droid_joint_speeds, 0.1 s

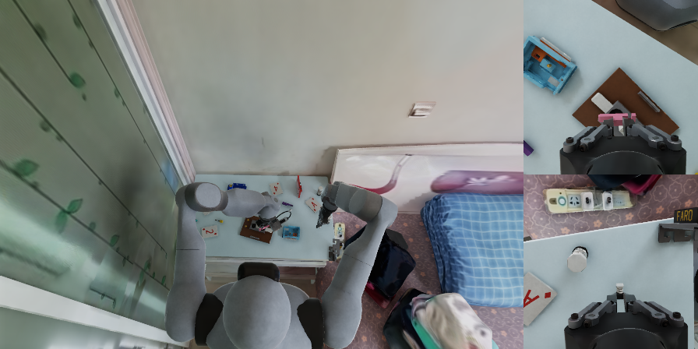R joints 52 68 -138 77 -103 3 42, 496 -270 61, -11 16 -98, -98 12 13, 11. L joints -49 -87 109 -88 -26 11 46, 476 7 80, 12 8 -99, -52 86 1, 13. Camera -103 -24 1396, 56 3 -83, 3 -100 -2

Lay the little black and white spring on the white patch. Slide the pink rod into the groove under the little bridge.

[0.00, 0.00, 0.00, 0.00, 0.00, 0.00, 0.00, 1.00, 0.08, -0.24, -0.12, 0.13, 0.43, -0.32, 0.00, 1.00]
